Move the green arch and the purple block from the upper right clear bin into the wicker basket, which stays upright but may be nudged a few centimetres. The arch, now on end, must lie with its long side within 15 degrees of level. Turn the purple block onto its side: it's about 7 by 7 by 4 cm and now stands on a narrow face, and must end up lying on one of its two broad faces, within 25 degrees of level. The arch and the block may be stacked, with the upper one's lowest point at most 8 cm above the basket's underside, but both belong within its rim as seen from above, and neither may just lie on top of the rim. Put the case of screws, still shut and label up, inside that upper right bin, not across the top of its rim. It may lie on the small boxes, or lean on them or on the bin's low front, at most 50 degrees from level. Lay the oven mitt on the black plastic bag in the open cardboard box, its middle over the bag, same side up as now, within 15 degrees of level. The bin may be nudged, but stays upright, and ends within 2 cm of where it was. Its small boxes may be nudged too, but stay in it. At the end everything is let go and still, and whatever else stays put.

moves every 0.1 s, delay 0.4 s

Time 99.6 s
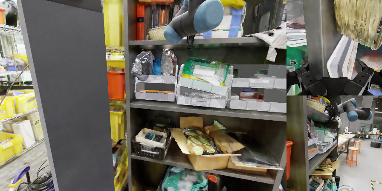C515 R564479459525540588510408539084

R501503493
R502503490
R502503486
R503503486
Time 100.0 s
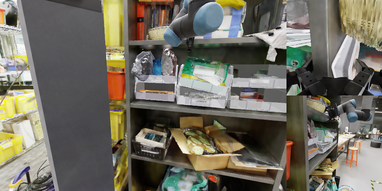C515 R564481459525540588510408539085

R503503486
R503503486
R502503486
R502503486
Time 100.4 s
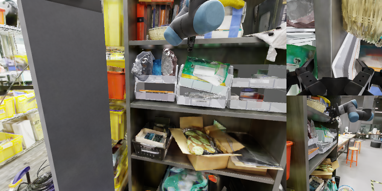C515 R565481455524540588510408539085

R503503486
R503502486
R503503486
R502503486
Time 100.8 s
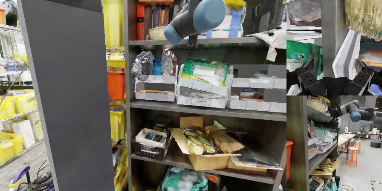C515 R565481451524540588510408539085

R503503486
R502503486
R502503490
R501497492501500501500
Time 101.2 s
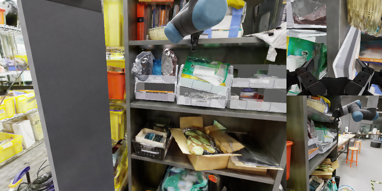C515 R566481447524540588510408539085

R501492494
R501490492509498498500
R502490492515496496500
R502491491521495495500
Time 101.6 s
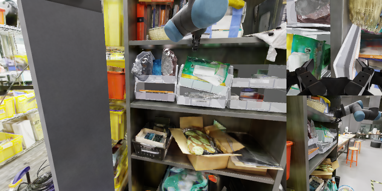C515 R566480444524540589510408539084

R501489492520494496500
R501490492520494496500
R501490492520494496500
R501495495513497498500
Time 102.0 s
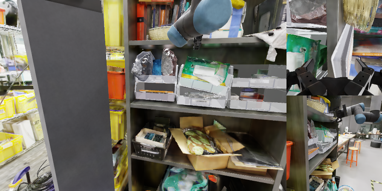C515 R567477441521524595505403524084

R500499498506499500500
hold
hold
hold
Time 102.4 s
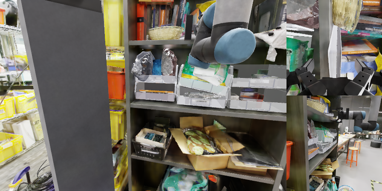C515 R567473439516501599500400501084

R500500499500499500460
R500500499500497500460
R500500500500498499460
R501500500500499499460
